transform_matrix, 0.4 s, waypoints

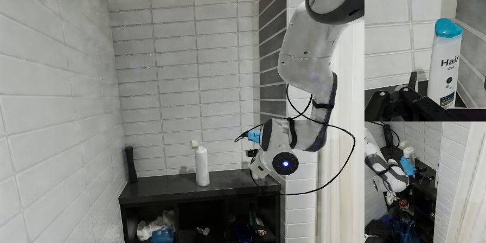R 639 -246 461, 76 -62 -19, -64 -77 -1, 84. Camera 79 439 738, 89 -44 -13, -45 -89 -7
matrix: 0.146 -0.636 0.758 0.639 -0.129 -0.772 -0.622 -0.246 0.981 -0.007 -0.195 0.461; gripper: 0.084

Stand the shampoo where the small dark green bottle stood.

matrix: 0.131 -0.639 0.758 0.651 -0.108 -0.769 -0.630 -0.250 0.985 0.001 -0.170 0.463
